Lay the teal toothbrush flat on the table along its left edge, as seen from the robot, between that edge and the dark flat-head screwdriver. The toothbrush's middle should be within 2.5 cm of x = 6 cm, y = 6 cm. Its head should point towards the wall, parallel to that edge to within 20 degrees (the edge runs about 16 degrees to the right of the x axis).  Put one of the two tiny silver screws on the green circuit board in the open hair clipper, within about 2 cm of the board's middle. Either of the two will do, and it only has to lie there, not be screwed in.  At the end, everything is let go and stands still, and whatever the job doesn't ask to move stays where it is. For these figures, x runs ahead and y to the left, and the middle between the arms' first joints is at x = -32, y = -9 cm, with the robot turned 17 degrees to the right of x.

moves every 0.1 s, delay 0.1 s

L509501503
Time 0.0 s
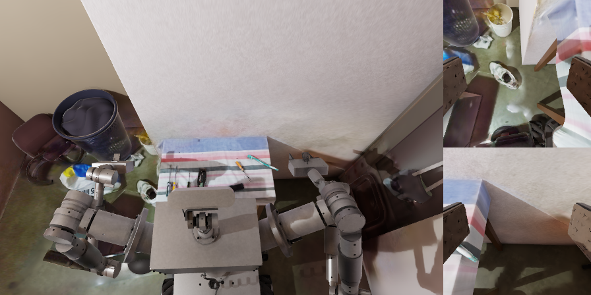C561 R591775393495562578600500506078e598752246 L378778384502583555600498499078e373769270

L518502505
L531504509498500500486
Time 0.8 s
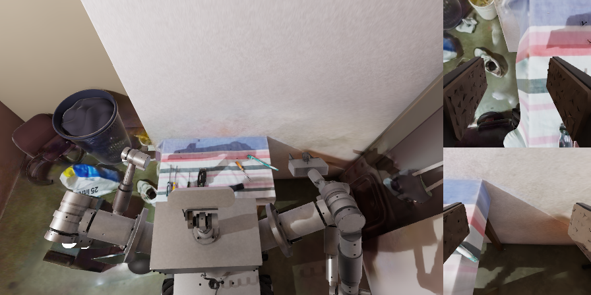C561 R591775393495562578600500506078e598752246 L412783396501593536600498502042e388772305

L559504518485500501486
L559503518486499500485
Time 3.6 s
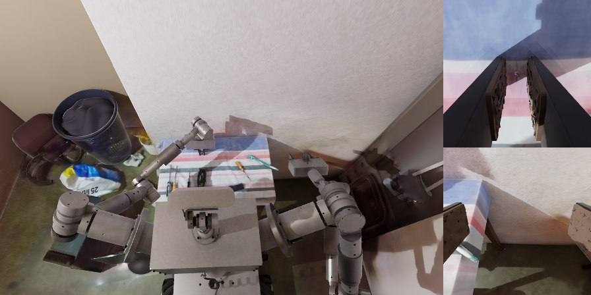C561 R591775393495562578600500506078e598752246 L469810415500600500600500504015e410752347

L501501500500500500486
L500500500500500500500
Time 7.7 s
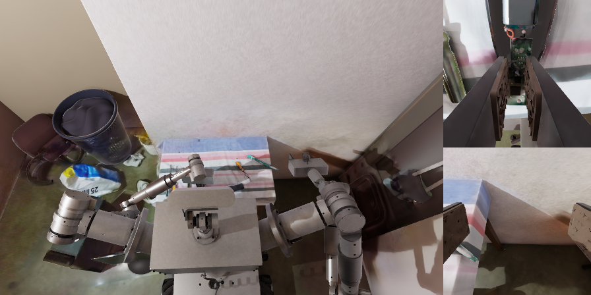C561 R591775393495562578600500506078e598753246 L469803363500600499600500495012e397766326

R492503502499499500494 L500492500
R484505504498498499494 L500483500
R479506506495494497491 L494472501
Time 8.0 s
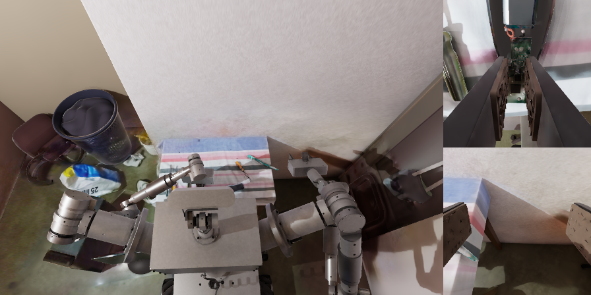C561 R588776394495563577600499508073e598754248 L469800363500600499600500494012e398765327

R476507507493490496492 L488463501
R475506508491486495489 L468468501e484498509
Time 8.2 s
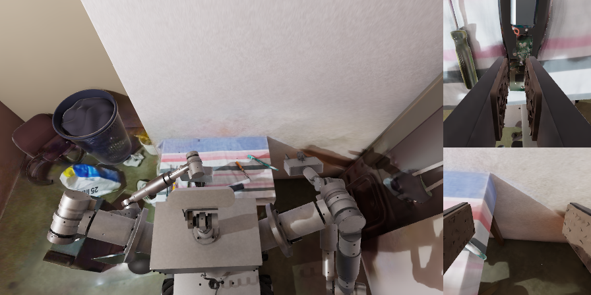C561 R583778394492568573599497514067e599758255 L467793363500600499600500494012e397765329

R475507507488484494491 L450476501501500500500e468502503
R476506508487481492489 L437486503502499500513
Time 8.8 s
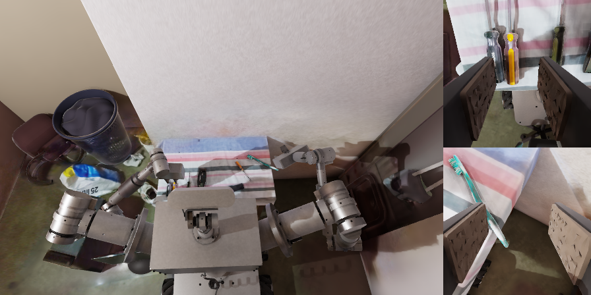C561 R568784397481589541582491556045e611769298 L430783363501600506600499496035e371766322

R476505508485480491491 L432493501505497501510e450497468
R476506508487481493491 L432493501504497500509e451494463
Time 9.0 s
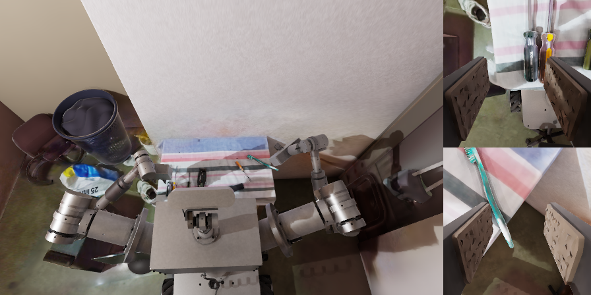C561 R563785398483594528573493568037e611769313 L416782363500600510600500497045e361766315

R476507508488483494493 L433493501504497500505
R477510507490486494500 L434493501504498500500
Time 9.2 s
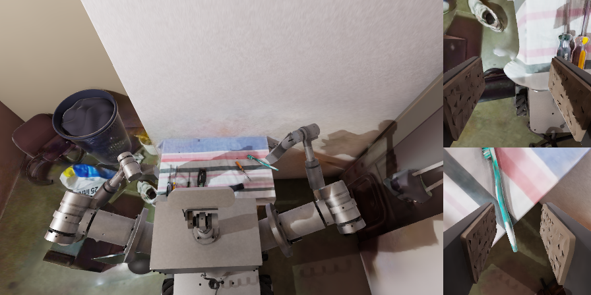C561 R558787399484597517563496578032e609767325 L402780363500599513600500499050e351764307

R478511507492489495500 L436494500503498500500
R481516505495493497500 L445495499
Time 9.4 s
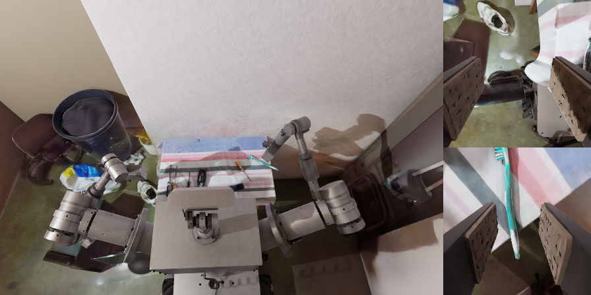C561 R553790401487599510556499583031e606766331 L389779363500599516600500500050e342760299

R483519505498496499500 L454496499501498500500
R489518502 L469497500
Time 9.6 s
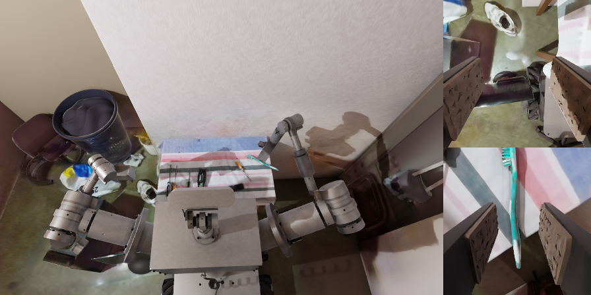C561 R550794401488599508553500585031e604766333 L379778362500599517600500501050e337758292

R495516501 L479498499
R498509500 L490499500
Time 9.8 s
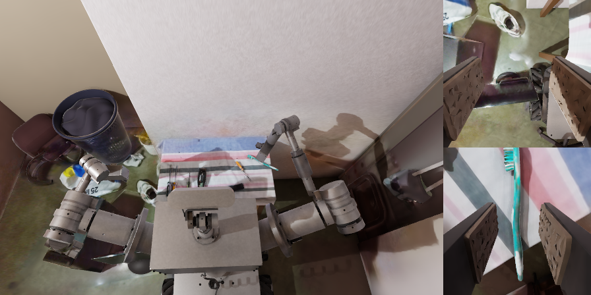C561 R548796402488599508553500585031e604766332 L375777362500599517600499501050e335756289

R500503500 L496500500
hold
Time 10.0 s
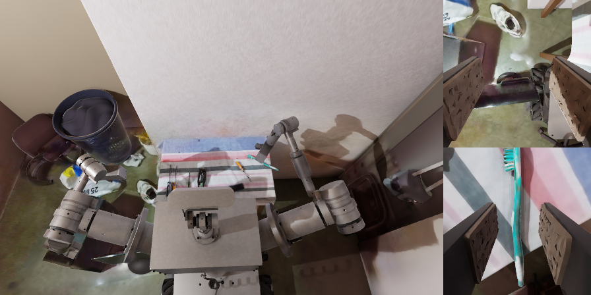C561 R548797402488599508553500585031e604766332 L374777362500599517600500502050e334756288

hold
R502508498496499501500
R505516496491499503500
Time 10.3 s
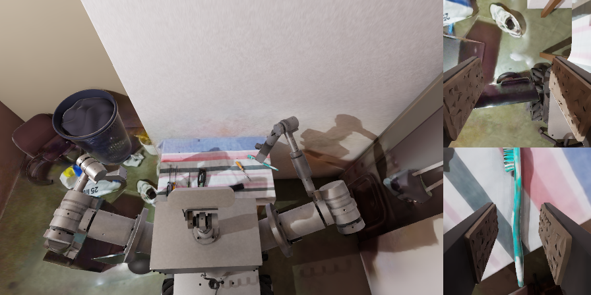C561 R548799401487599505552502585031e604766332 L374777362500599517600500502050e334756288

R503521497490499503492
R500524497492499503492
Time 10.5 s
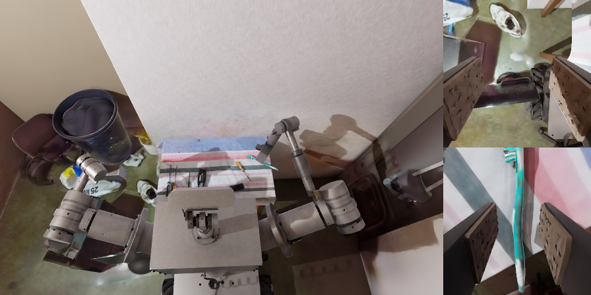C561 R550804401486599497552510585027e604766332 L374777362500599517600500502050e334756288

R499518498496499502493
R499512499499500501495
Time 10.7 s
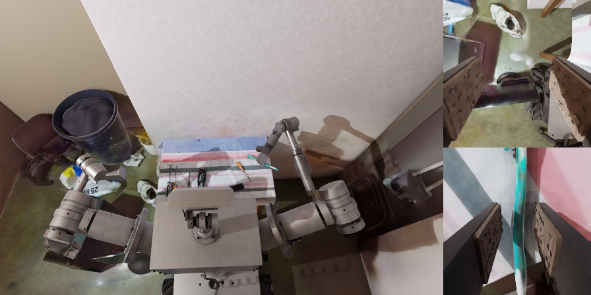C561 R550807400484599494551513585022e603766332 L374777362500599517600500502050e334756288

R499505500500500500478
R500501499499500500479
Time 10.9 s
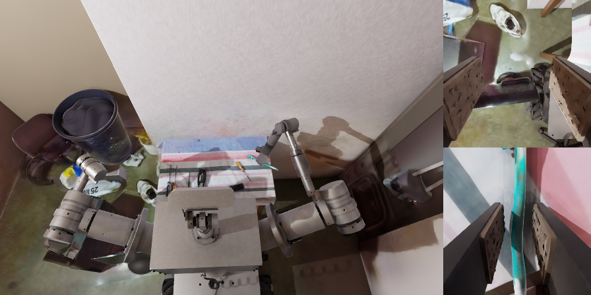C561 R549809400484599494551513585010e603766332 L374777362500599517600500502050e334756288

R500500500500500500491
R500500500500500500491
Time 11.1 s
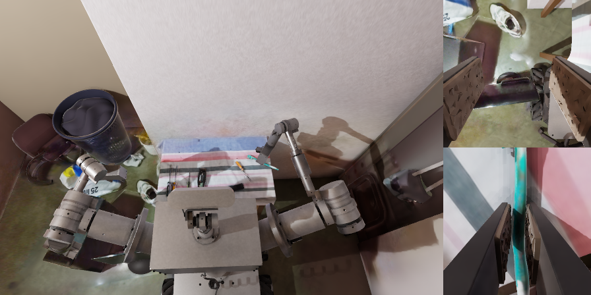C561 R549809400484598494551514585010e603767332 L374777362500599517600500502050e334756288

R500500500500500500491
R500495500
R500489500
R500480500
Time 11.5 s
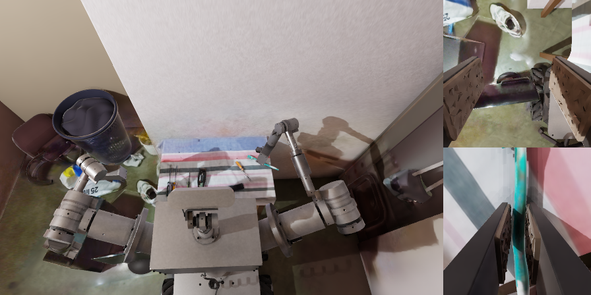C561 R549807400484599494551514585010e603766332 L374777362500599517600500502050e334756288

R500474500
R500477501
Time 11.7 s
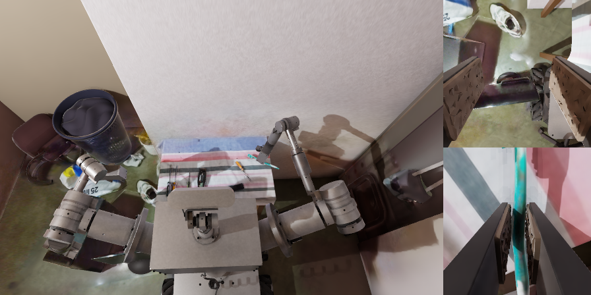C561 R549802400484599493551514585010e603766334 L374777362500599517600500502050e334756288

R500482501
R500491500
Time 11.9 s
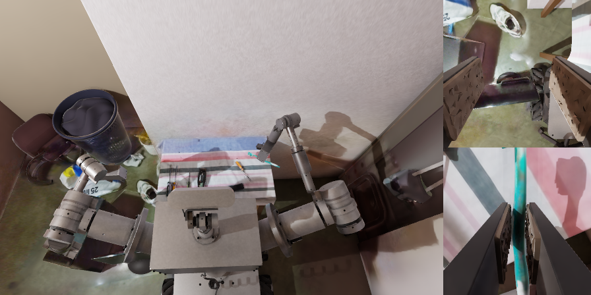C561 R549798400484599494551514585010e602765336 L374777362500599517600500502050e334756288

R500497500
hold
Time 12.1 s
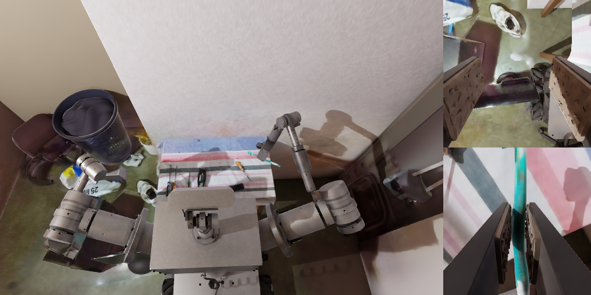C561 R549797400484599494551514585010e602765336 L374777362500599517600500502050e334756288

hold
R491500500
R482499500
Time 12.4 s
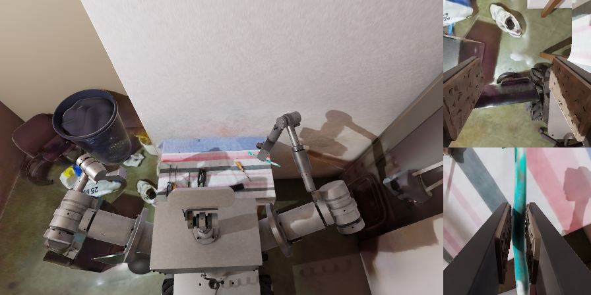C561 R548797400484599494551513585010e601765337 L374777362500599517600500502050e334756288

R469498498499503501491
R459498498499505502491
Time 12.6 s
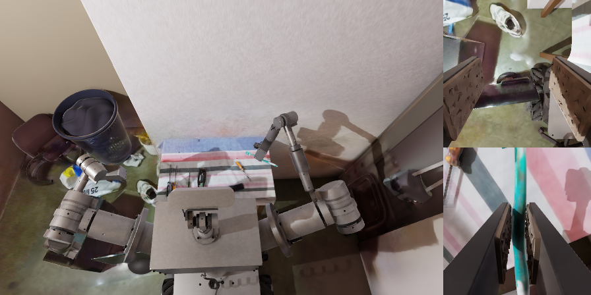C561 R542797400483598494553514584010e598765337 L374777362500599517600500502050e334756288

R448498497499508503491
R443498496499512503491
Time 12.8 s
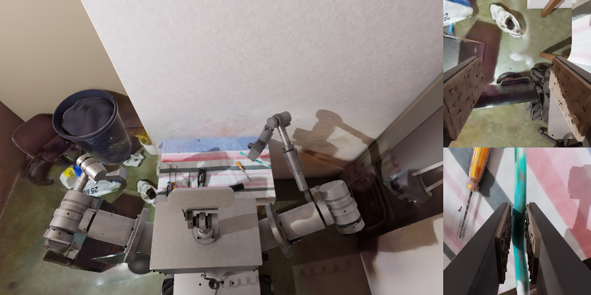C561 R532796398481598493557516580010e591766338 L374777362500599517600500502050e334756288

R440497495498515505491
R440497495497517506491
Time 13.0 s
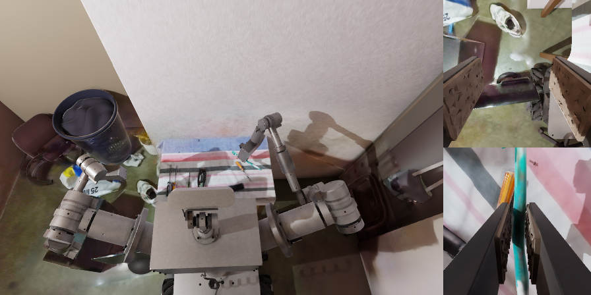C561 R520796397477597494566519573010e582766337 L374777362500599517600500502050e334756288

R440498494497520506491
R440497494497521506491
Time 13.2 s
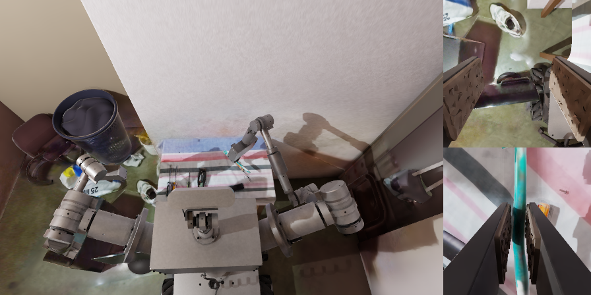C561 R507796395473596496575524561010e574766334 L374777362500599517600500502050e334756288

R440498493497521506491
R440498493497522507491
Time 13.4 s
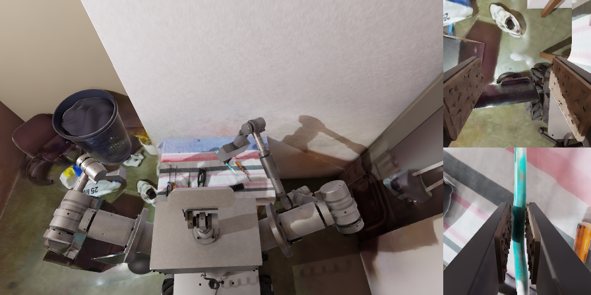C561 R495795394468595498583529547010e566766330 L374777362500599517600500502050e334756288

R440498492497521507491
R440498491497520506491
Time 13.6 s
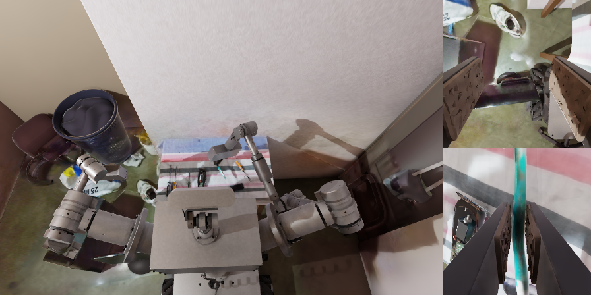C561 R483795392463593502588534532010e558765326 L374777362500599517600500502050e334756288

R441498490498518505491e478495492
R441498489498516505491e483494498
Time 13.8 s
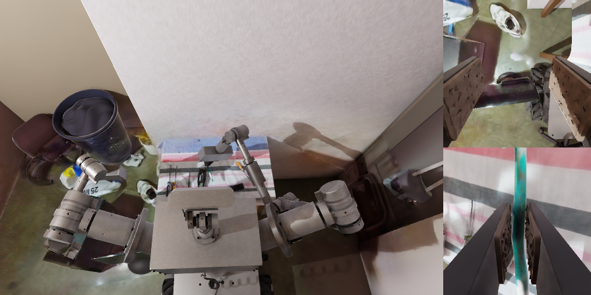C561 R470795390461592506591538518010e553764323 L374777362500599517600500502050e334756288

R443499488499512504491
R442499487499509503491
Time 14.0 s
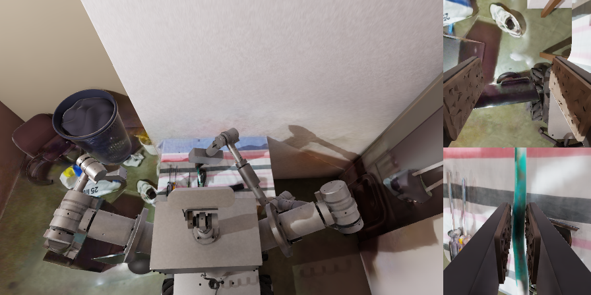C561 R459795387458591508591541508010e549762322 L374777362500599517600500502050e334756288

R466499492499504501491e494494511 Le500500500
R466498491e497493520
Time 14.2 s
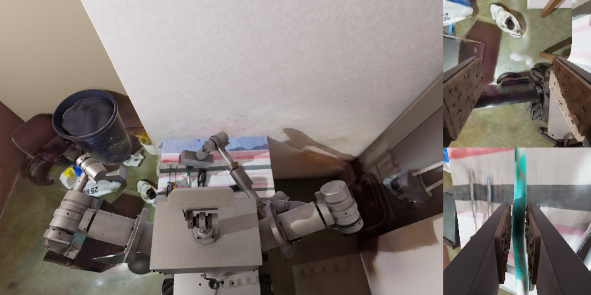C561 R449794384457590509590543505010e545761323 L374777362500599517600500502050e334756288

R478500497e500495517 Le500500500
R466498491501500501491
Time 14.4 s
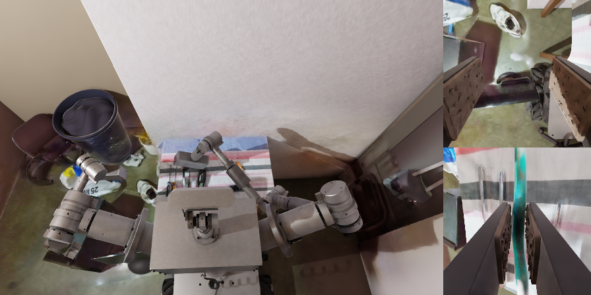C561 R443794382457590509590542505010e544759327 L374777362500599517600500502050e334756288

R477501495e496493513 Le500500500
R467500490e490488517
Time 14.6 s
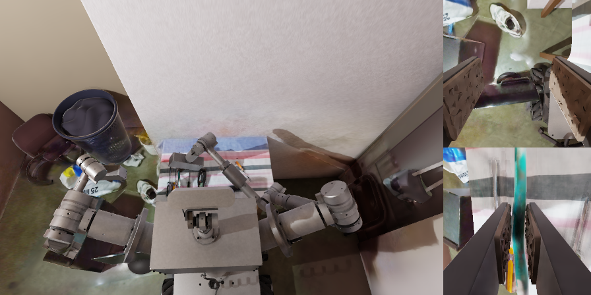C561 R437794380457590509590543504010e543757329 L374777362500599517600500502050e334756288

R478500497e493490516 Le500500500
R490498497e500495513 Le500500500
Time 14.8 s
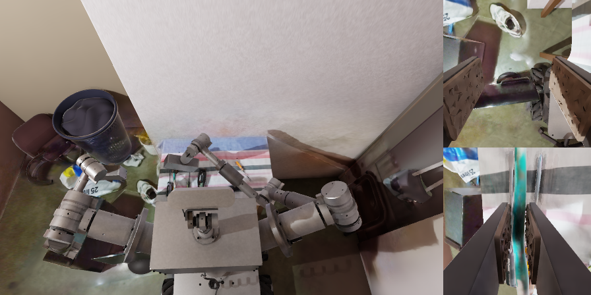C561 R432794379457590509590543504010e542756332 L374777362500599517600500502050e334756288

Re506498513 Le500500500
R477500495
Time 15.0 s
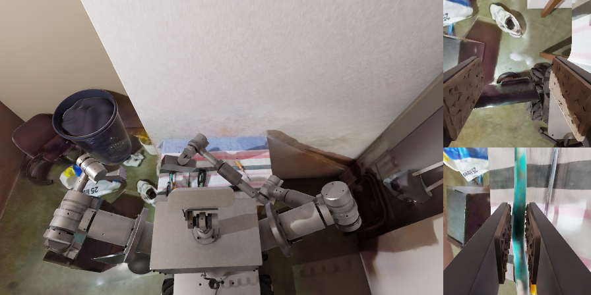C561 R432795379458590510591542504010e541754335 L374777362500599517600500502050e334756288

R477500495e488487511 Le500500500
R490498496e499493513 Le500500500
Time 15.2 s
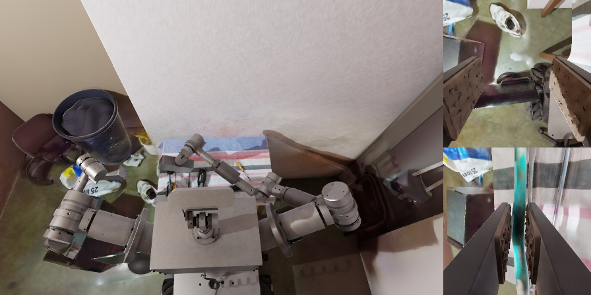C561 R426794377457590509590543504010e540753337 L374777362500599517600500502050e334756288

R486507498
R486507498e493492507 Le500500500
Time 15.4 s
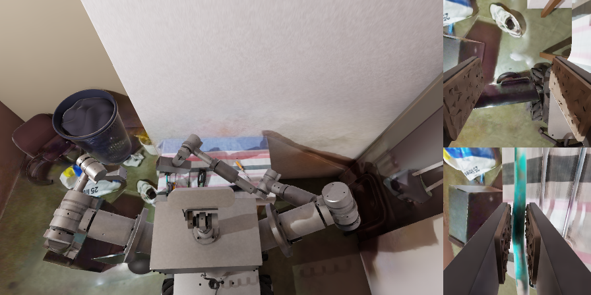C561 R425796378458590510591542504010e539751338 L374777362500599517600500502050e334756288

R480508495
R486506497e493492506 Le500500500
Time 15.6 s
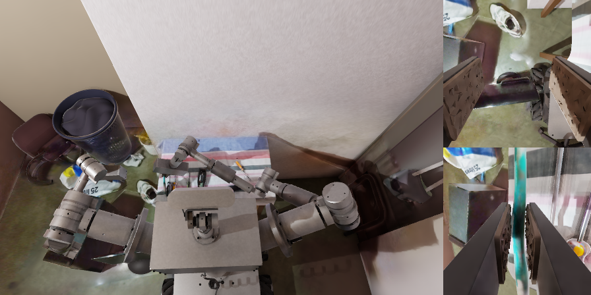C561 R421798377458590510591542504010e537750339 L374777362500599517600500502050e334756288

R493508497
R497513500
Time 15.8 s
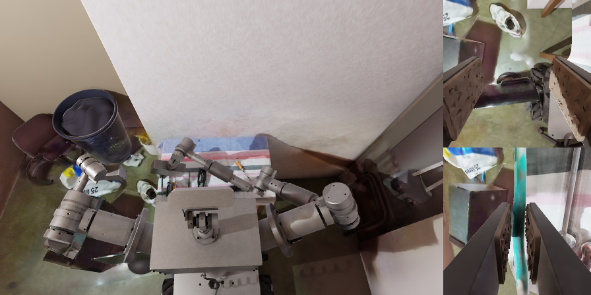C561 R419799376457590510590543504010e536749340 L374777362500599517600500502050e334756288

R499509500
R500503500
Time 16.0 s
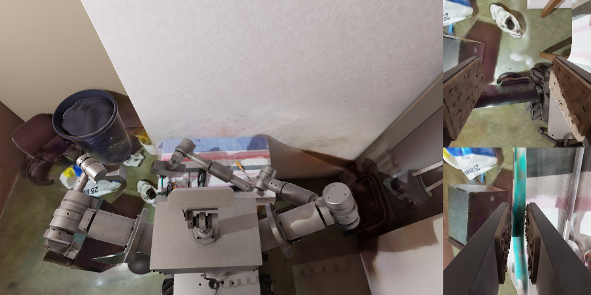C561 R419801376457590510590542504010e536749340 L374777362500599517600500502050e334756288

hold
hold
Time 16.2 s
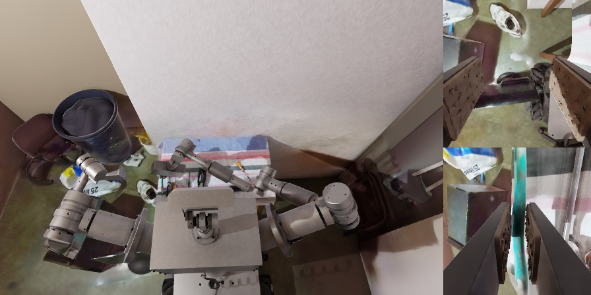C561 R419801376457590510590543504010e536749340 L374777362500599517600500502050e334756288

R500508499
R500508499e502500502 Le500500500
R500513499
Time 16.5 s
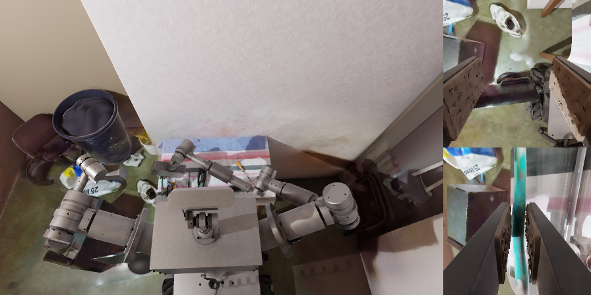C561 R419804375458590510591542504010e537749340 L374777362500599517600500502050e334756288

R500513500
R501511499
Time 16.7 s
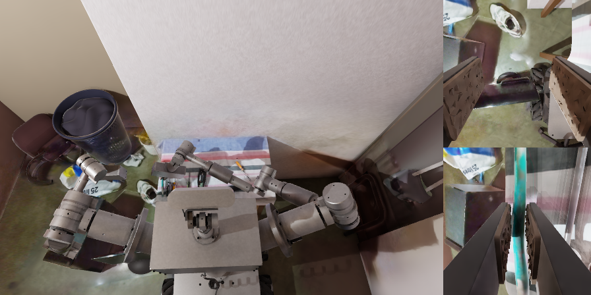C561 R419806376457590510590542504010e537749340 L374777362500599517600500502050e334756288

R500505499500500500514
R500502500
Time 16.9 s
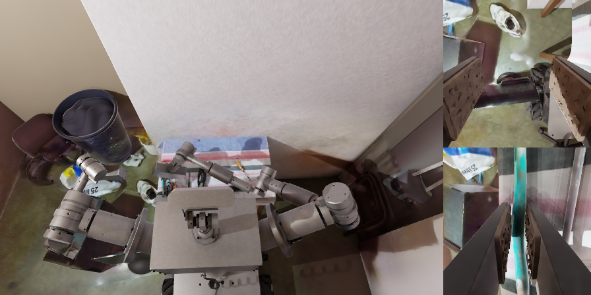C561 R419807376457590510590543504017e537750340 L374777362500599517600500502050e334756288

R498500500
R497499500
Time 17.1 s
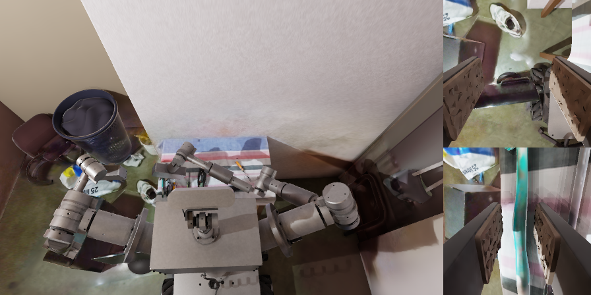C561 R419807376457590510590543504024e537749340 L374777362500599517600500502050e334756288

hold
hold
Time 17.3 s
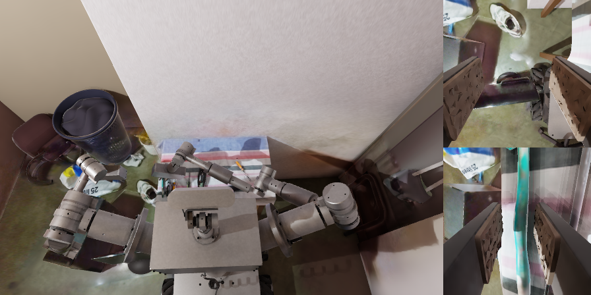C561 R418807376457590510590543504024e537749340 L374777362500599517600500502050e334756288

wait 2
R501493501
R502486501
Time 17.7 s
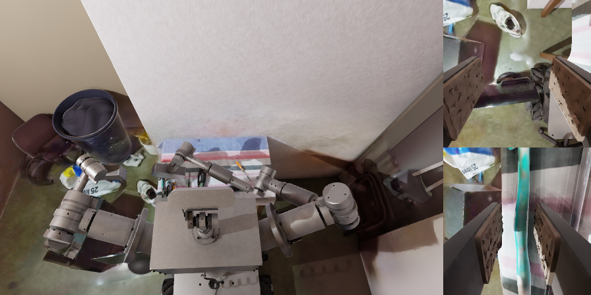C561 R418807375457590510590542504024e537749340 L374777362500599517600500502050e334756288

R504473502
R506463503
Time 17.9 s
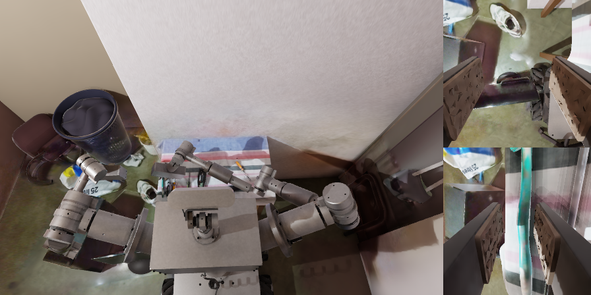C561 R419802376458590510591542504024e537749341 L374777362500599517600500502050e334756288

R522461510
R537463516
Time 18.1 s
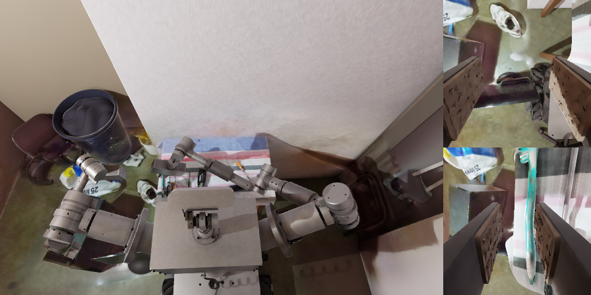C561 R422792377457590510590543505024e539749343 L374777362500599517600500502050e334756288

R549475521500500498509
R555485525500500497509e526512505
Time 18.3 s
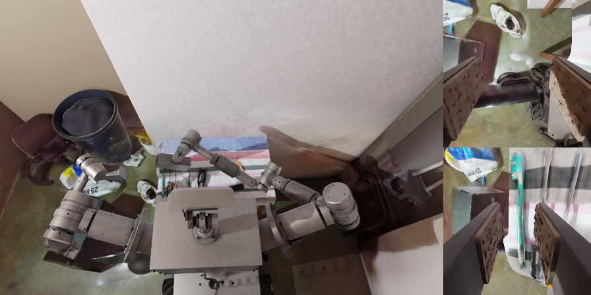C561 R432786381458590510591542505030e544750346 L374777362500599517600500502050e334756288

R557488526500501496513e525510504
R556488525500501495510
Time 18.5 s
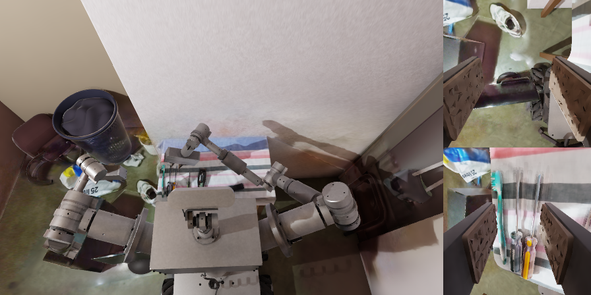C561 R444784387461591510592539504040e549752348 L374777362500599517600500502050e334756288

R556488525500500495510
R556487524499500495507
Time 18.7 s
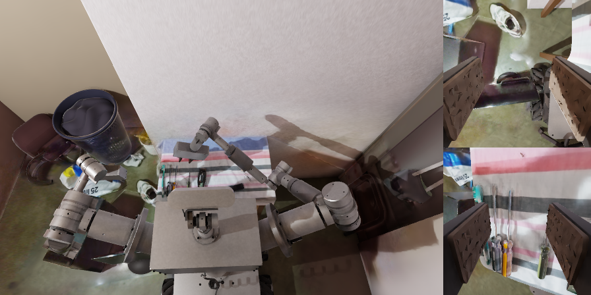C561 R455781393464593510593535505047e555753350 L374777362500599517600500502050e334756288

R549489522500500496500e518502506
R542490519500500497500e514503502
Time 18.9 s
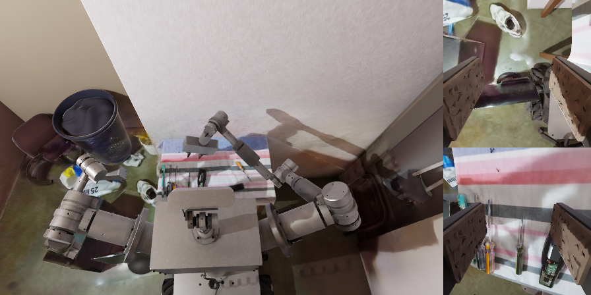C561 R466779398467594510594533505049e559753352 L374777362500599517600500502050e334756288

R530494512
R520496509
